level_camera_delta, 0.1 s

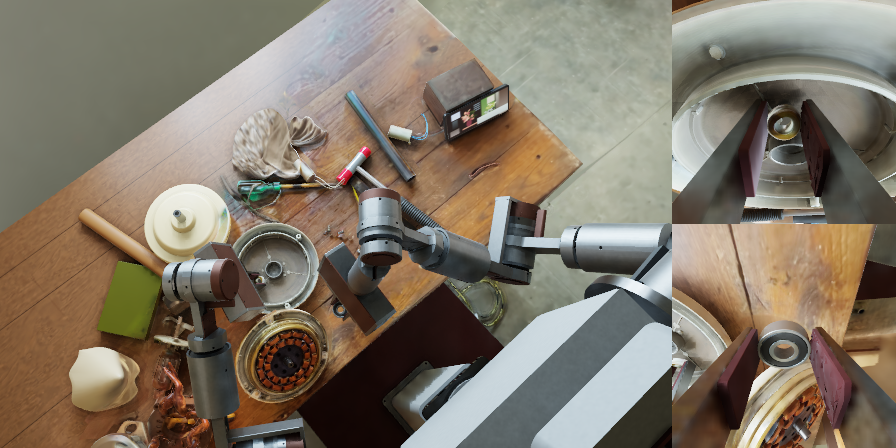R 11 1108 142, -19 97 -15, 60 -1 -80, 31. L -170 1181 206, 29 94 16, -51 1 86, 20. Camera 1206, 0 96 27, 100 0 0

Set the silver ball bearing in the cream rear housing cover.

R500500500500500500469 L500501500500500500480
